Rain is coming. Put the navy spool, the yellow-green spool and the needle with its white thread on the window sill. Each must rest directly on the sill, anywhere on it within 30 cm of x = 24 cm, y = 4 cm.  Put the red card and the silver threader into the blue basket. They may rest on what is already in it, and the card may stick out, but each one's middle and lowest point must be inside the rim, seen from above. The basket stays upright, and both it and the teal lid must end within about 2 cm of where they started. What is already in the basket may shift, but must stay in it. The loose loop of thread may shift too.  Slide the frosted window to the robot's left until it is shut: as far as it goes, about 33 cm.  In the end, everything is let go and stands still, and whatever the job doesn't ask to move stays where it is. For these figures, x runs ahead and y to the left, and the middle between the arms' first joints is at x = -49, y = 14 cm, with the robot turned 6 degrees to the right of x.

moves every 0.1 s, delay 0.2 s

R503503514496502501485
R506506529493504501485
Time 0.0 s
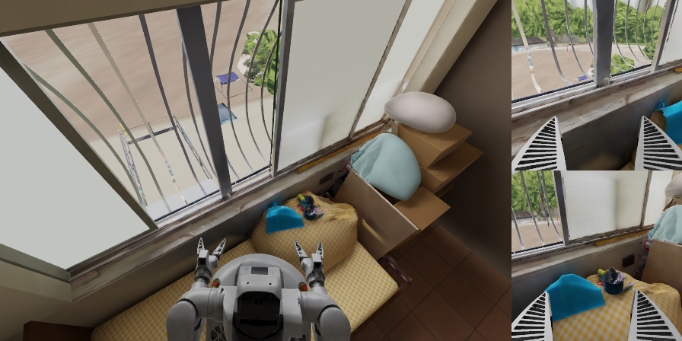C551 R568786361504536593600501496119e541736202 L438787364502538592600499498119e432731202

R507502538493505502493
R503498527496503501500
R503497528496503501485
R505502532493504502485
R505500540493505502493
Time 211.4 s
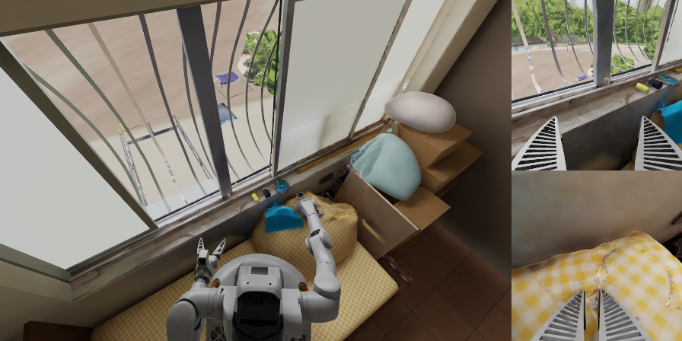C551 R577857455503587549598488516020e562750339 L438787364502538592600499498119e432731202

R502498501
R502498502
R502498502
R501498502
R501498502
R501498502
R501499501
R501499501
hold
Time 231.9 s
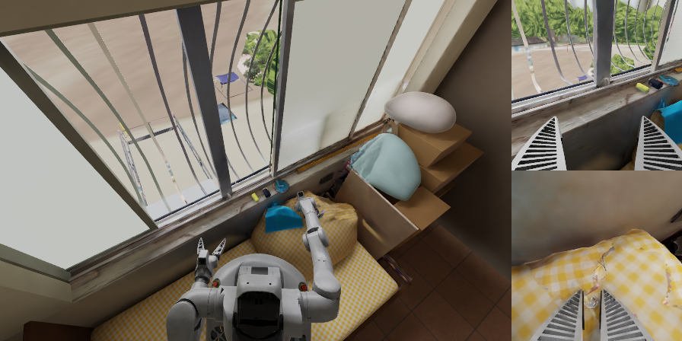C551 R578857455504588547598488516024e557745342 L438787364502538592600499498119e432731202

R498502500
R498502499
R499502499
R499502499
R499502498
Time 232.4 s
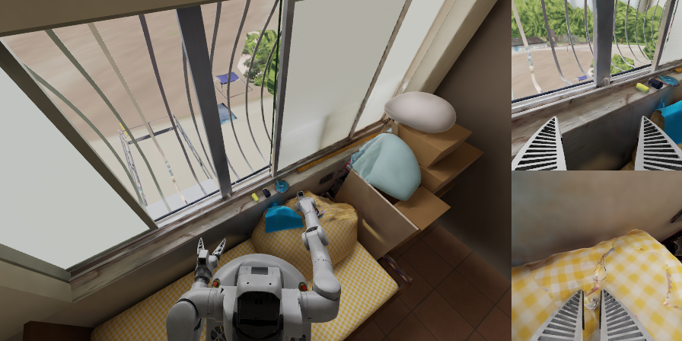C551 R578857455503588547598488515024e556744343 L438787364502538592600499498119e432731202

R499502498
R500502498
R500502498
R500502498
R500502498
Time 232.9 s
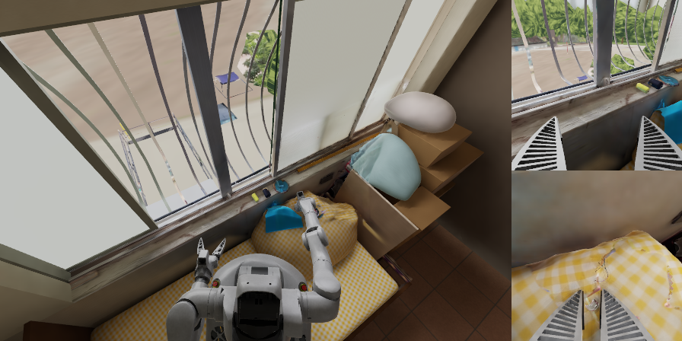C551 R577857455503588548598488516025e556744342 L438787364502538592600499498119e432731202

R500502498
R500501498
R500501498
R500501498
R501502498
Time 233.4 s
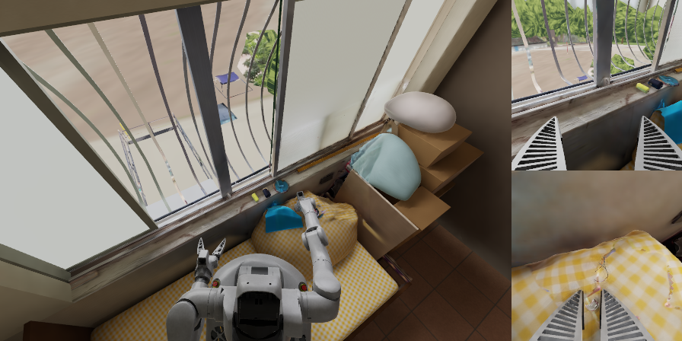C551 R577857455503588548598488516025e556744343 L438787364502538592600499498119e432731202

R500502498
R500501498
R501501498
R501502498
R501502498
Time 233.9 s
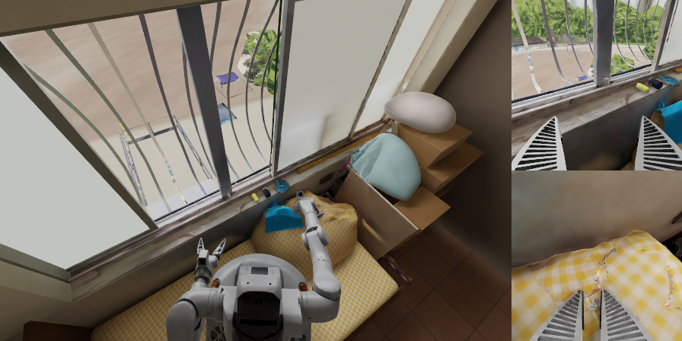C551 R577857455503588548598488516025e556744342 L438787364502538592600499498119e432731202

R501501498
R501501498
R501502498
R501502498
R501501498
